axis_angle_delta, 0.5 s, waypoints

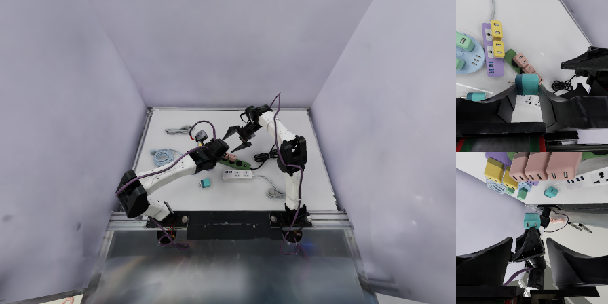R 328 -2 195, -25 69 -68, -76 -57 -30, 69. L 289 60 171, 76 0 -65, 39 -80 45, 45. Camera -167 11 944, 52 -1 -86, -1 -100 0

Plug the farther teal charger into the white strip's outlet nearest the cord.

right position: -0.4 0.5 0.6; rotation: 0.82 -0.19 0.54 1.0; gripper: 6.9
left position: 0.3 -0.2 1.5; rotation: -0.57 -0.78 0.26 3.4; gripper: 0.0
